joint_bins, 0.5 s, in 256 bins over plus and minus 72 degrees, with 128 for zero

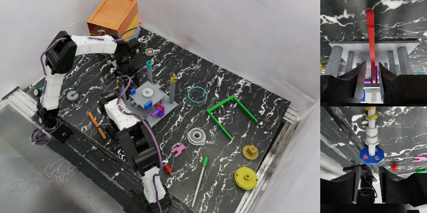R joints 67 105 78 -72 0 -5, 109 -66 92, -6 -15 -99, 95 -31 -1, 38. L joints -16 119 91 -59 12 -99, 367 120 62, -2 -22 -98, 99 -14 1, 24. Camera -167 -423 1105, 42 31 -85, 60 -80 1

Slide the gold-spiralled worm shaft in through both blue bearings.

128 129 125 131 128 128 130 128 128 128 128 128 128 67
